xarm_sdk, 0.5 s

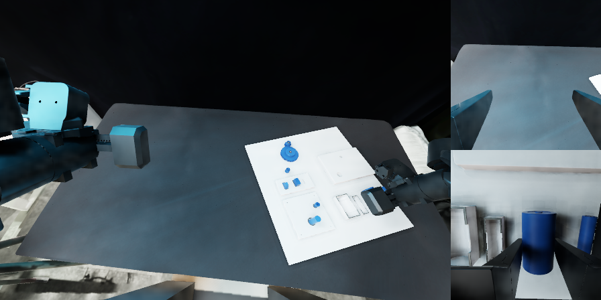R 335 -409 34, 13 4 -99, 31 -95 0, 30. L 352 243 282, 77 -2 -64, -2 -100 0, 85. Camera 159 27 541, 54 3 -84, 4 -100 0
right.set_servo_cartesian([335.2, -408.6, 34.5, -179.8, -7.7, 18.0])
right.set_gripper_position(294)
left.set_servo_cartesian([352.4, 243.4, 282.5, 179.6, -50.5, -1.1])
left.set_gripper_position(844)

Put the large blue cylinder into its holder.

right.set_servo_cartesian([320.9, -350.9, 68.1, -179.8, -7.7, 17.1])
right.set_gripper_position(229)
left.set_servo_cartesian([352.3, 243.6, 282.5, 179.6, -50.5, -1.0])
left.set_gripper_position(850)
